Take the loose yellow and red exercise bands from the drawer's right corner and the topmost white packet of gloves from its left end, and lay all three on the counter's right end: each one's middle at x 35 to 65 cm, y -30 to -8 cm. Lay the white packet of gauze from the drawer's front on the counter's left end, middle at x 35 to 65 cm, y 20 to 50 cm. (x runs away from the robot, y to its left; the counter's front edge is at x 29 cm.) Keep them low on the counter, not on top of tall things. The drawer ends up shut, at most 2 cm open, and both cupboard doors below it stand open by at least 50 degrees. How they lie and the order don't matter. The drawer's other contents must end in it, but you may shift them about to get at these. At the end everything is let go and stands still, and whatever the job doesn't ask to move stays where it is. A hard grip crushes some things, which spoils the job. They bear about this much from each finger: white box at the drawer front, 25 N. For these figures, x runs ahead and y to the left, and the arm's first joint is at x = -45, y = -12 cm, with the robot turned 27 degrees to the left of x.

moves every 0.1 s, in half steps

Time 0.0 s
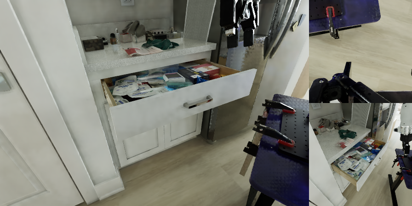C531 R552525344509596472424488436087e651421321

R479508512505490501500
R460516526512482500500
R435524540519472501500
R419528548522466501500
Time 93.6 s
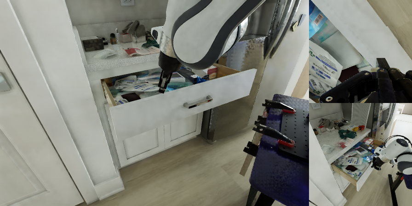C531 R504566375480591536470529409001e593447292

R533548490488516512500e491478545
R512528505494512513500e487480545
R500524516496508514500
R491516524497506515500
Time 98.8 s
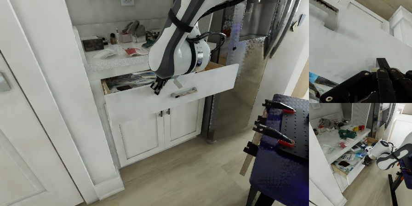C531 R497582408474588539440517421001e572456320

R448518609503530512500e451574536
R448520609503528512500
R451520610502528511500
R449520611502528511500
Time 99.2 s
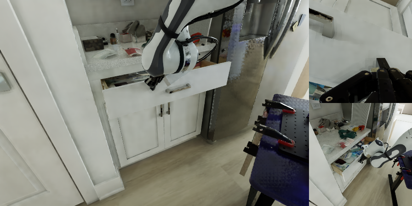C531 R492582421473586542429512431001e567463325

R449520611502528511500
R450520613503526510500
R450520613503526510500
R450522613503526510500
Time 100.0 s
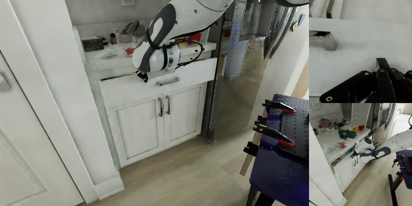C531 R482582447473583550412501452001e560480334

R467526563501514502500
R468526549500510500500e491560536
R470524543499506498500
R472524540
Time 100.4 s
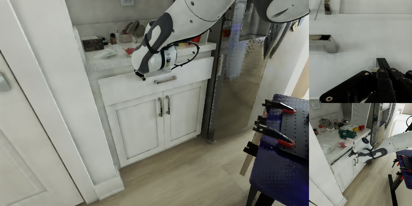C531 R479582454474581552410499456001e559485338

R477524532
R478524529
R480524526
R481524523
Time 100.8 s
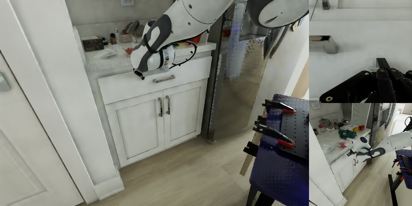C531 R477582458474582551410498457001e559487341

R483524522
R482524525
R482522525
R484522524
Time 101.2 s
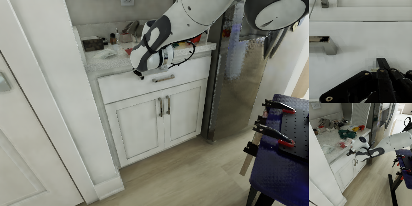C531 R476583459474582551410498457001e559489343

R485522518
R488522514
R488522512
R490522511
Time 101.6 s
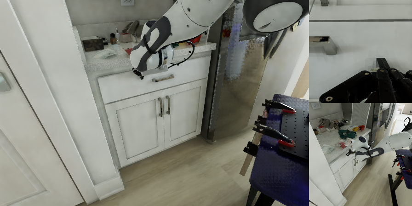C531 R476583460474582551410498457001e559489343

R490522511
R490522511
R492522510
R491522508
R491522508
R510526489
R527530470
R548534451
R562538429
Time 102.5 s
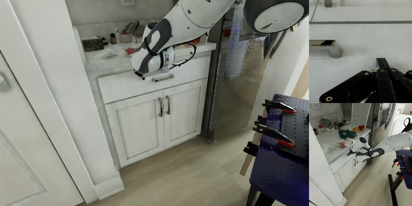C531 R479584460475581553409499458001e559489342

R574548420
R579552421494498494500
R579562445490498494540
R577568469490498494540
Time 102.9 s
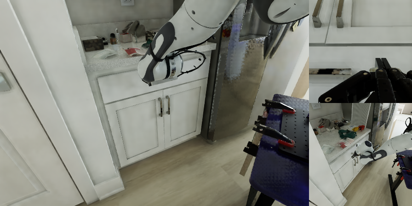C531 R489592453476581553409501458008e559486339

R569574492488498495537
R561578506488498495527
R555578514488498495518
R547578517489496497509e514508580
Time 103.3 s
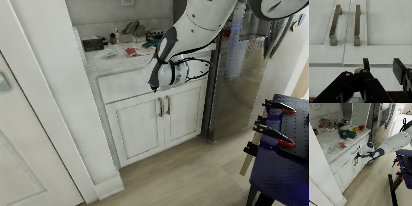C531 R500603455479584551409502459040e560487346

R539580519490496499500e515518581
R531584521488496500500
R518584531490496499500
R507588540493496500500
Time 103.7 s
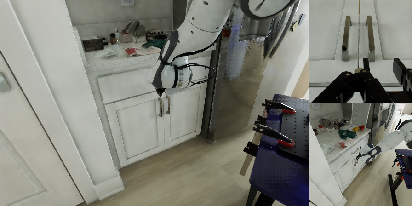C531 R507613459480586547409500460040e562489356

R489592544497494499500
R477596539497494499500
R473590532497494499500
R470584524496496498500
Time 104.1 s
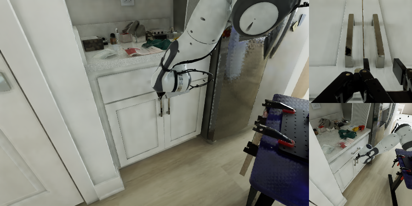C531 R507621466479586547409500459040e563498362

R473574521495496499500
R475564517e510574517
R479558512
R484550509
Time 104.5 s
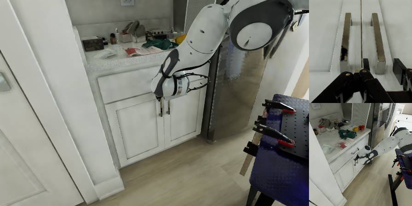C531 R505626469478585547409500458040e564506363

R488548507
R489548504494498497500
R489550502494498497500
R491550501495500496500
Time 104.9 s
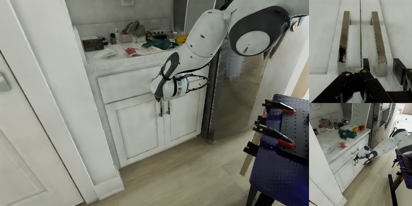C531 R503628471478585547409500458040e565509365

R495546499495500496500
R495542496495498496500e511534510
R496538493495498496500e509526511
R498534492494498497500
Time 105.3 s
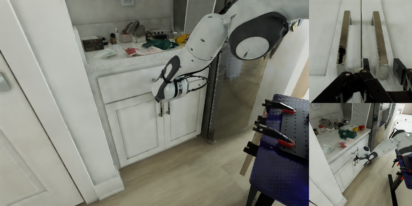C531 R503630472478585548410501457040e565512365

R497532490495500499500
R498532489493500500500
R498528489
R498522492
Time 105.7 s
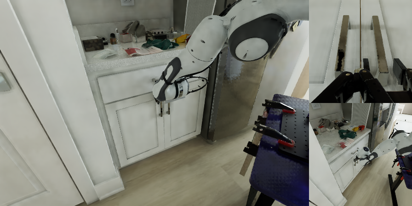C531 R503633471479586546410500457040e566513366

R498512497
R497504499
hold
hold
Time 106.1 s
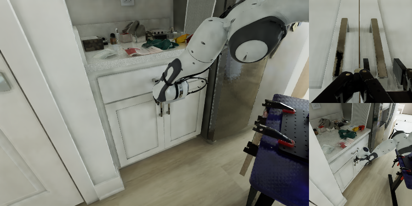C531 R503634470478587545410500457040e566514367

hold
hold
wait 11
R503498498502500499460
R503498498502500499460
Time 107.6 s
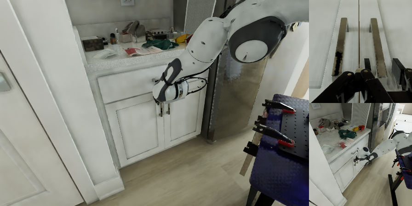C531 R503634470478587545410500457032e567514367

R503498498502500499463
R502498499502500499473
R502498499502500499483
R499496498502500499486
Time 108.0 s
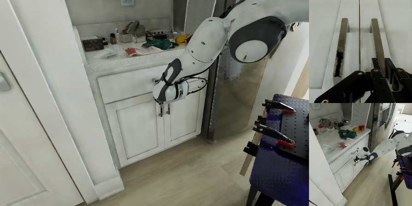C531 R503634470479587545410500457014e566514367

R499498498502500499486
R499498498502500499486
R499498498
R500498500
hold
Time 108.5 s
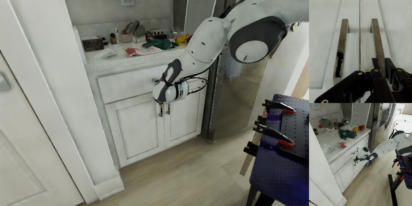C531 R503634470479587545409500458014e566514366

hold
R503496489500504500490
R507496477500508500490
R514496457497514499490
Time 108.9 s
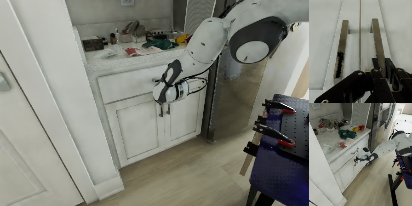C531 R503634469480587546409501459014e565514364

R520496439497520499490
R523496421493526500490
R524496407490530499490
R524496398488532500490
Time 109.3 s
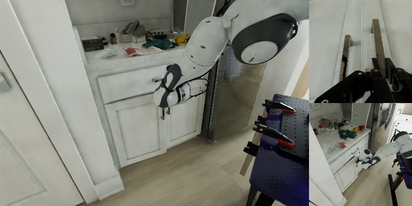C531 R506634460487587547405502470014e562511355

R522496395486534499490
R516496393484534500490e481454423
R513496392481534499490e485454430
R507496394481532499490
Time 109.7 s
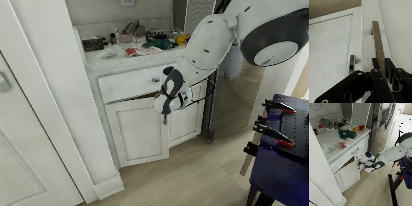C531 R509635446495589544401501485014e558507343

R505496393479532500490
R498496394482532501490
R496494394482532501490
R490494397482532501490
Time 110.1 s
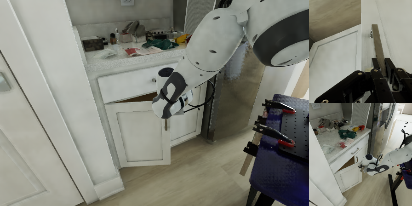C531 R509635431501592539400501501014e558504332

R486494397482532501490
R482494399483532503490
R479494401483530503490
R475494401481530504490e502468471
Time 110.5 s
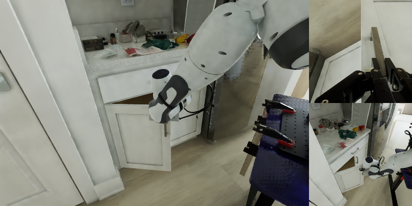C531 R507635417506594533401500517014e558502324

R470494402481532504490e502468476
R466494402483532503490
R464494403484532505490
R458494404486532504490
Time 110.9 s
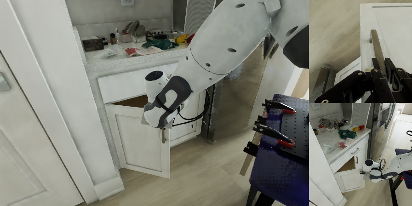C531 R503635404508596527405499532014e559501318

R455494408489532502490
R454494413491530501490
R455492424493526500490
R463492441495522499490
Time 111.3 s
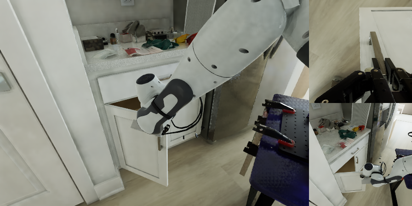C531 R497635391510597523411498545014e559501314

R468492454496518498490
R473492462495516496490
R476492468495514496490e499500505
R478492471495512496490
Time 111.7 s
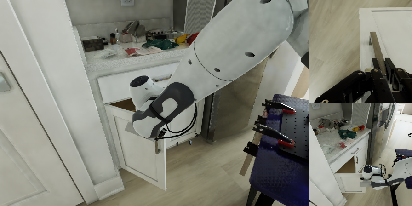C531 R494635386512597522414499551014e560502312

R481492476496510498490
R481492476496510498490
R481492476496510498490
R480492474496510498490
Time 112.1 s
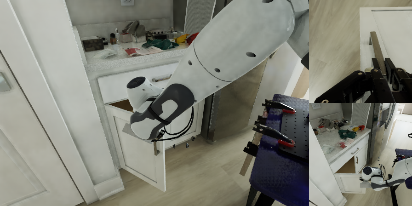C531 R492635384513597522416499554014e560502312

R481492476496510498490
R483492480496508498490
R486492485496506498490e497494511
R490492487496504498490e497494511
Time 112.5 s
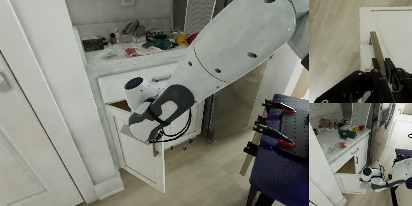C531 R491635383513597522417499556014e560502312

R491492489496504498490
R491492489495504499526
R490492487495504499526
R490492487495504499525
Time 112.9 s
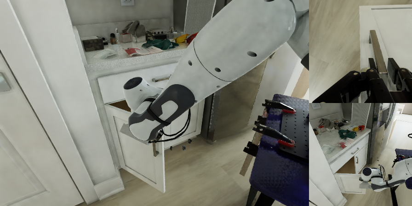C531 R491634383514596523418499557029e560502312

R489498485493502500516
R493506488493500500507
R496512493
R499514498
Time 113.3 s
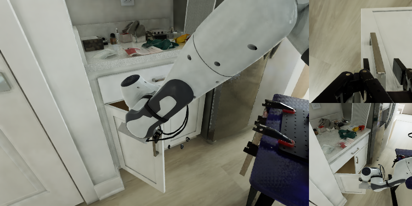C531 R490633381515597520418500558040e560501313

R497514499
R498510501
R498506501
R498504501
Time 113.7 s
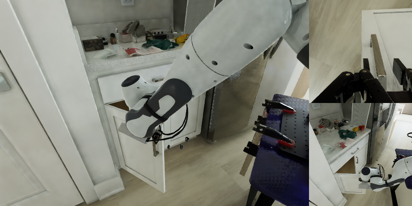C531 R490634381515597519419501558040e559501314

hold
hold
hold
R499502503
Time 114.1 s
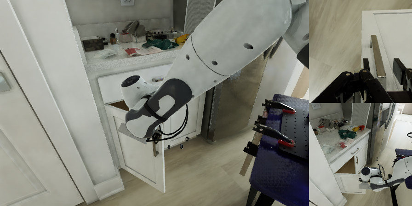C531 R490634381515597519418501557040e559501314

R499502503
R499502503
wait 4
R495472499
R491446493
R487404482
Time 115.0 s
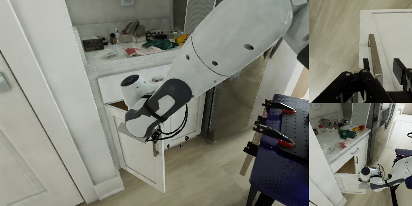C531 R488632382514597520417500556040e560500313

R486370469
R501350469498500497500
R512340477498498497500
R536370507497492495500
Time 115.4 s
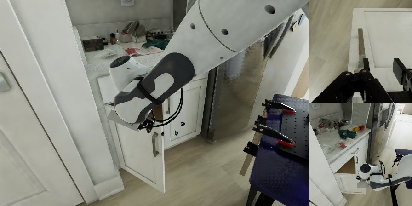C531 R482613381511597524415497553040e561491309

R555404530496486493500
R571444554498482492500
R573470566500478493500
R566484573501476495500e506448529
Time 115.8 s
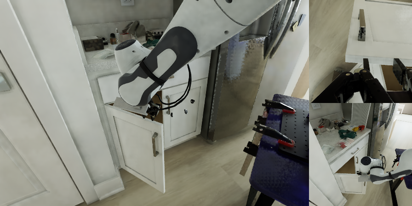C531 R489605391512596526410499544040e562484310

R560488574501474497500e502450536
R554488573499474498500
R551486567497474499500
R549486564496474500500
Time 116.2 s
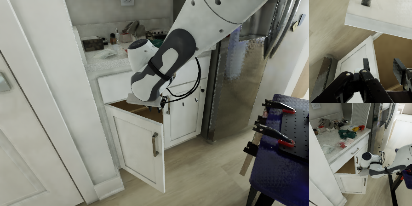C531 R495605405510594531405500532040e561482315

R547486560496474500500
R545488562497474502500
R545488562498472501500
R544492563498472501500
